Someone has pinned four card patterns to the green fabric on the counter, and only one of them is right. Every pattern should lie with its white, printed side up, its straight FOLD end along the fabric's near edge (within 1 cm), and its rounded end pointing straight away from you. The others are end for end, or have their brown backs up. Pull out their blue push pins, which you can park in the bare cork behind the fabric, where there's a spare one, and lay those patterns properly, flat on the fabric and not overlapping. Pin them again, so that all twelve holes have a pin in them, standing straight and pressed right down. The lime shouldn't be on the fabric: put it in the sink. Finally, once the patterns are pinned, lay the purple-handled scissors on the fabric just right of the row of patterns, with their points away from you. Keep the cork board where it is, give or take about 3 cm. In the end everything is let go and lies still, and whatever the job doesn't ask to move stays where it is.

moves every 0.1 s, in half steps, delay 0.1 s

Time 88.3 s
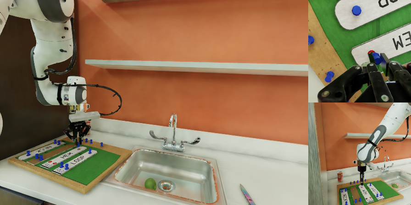C509 R405593437500600501432501427012e422456346

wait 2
R500502500
R500502503
R499502506
R499502508
R498502507
R498502504
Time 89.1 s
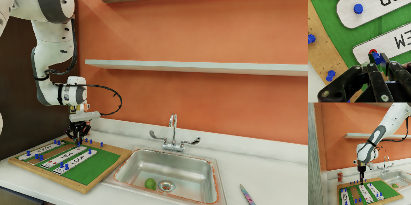C509 R405594438500600501432501427012e422456346

R500502500
R500502497
hold
R500502497
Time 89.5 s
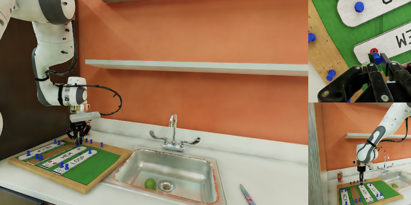C509 R404594439500600501432501427012e422457347

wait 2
R500502497
hold
R500502500
R500504500
hold
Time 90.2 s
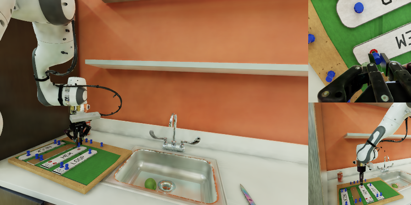C509 R404595439500600500432500426012e422457347

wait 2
R500502500
hold
R500504500
R498506501
R498508501
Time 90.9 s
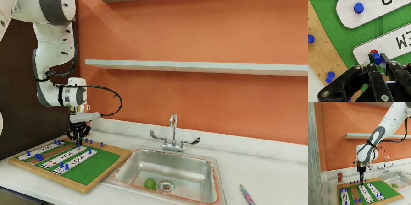C509 R405595438500600500432500427012e422457348

R500514503
R500518503
R498518504
R499520506
